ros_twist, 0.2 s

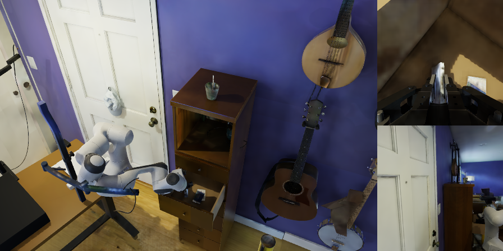R 406 181 -619, -17 50 -85, 69 68 26, 12. Camera 1179 -681 856, -50 59 -64, 77 64 -1

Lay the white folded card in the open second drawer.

twist: {linear: {x: -0.003, y: 0.015, z: -0.032}, angular: {x: 0.00, y: 0.00, z: 0.00}}
gripper: {position: 0.000}
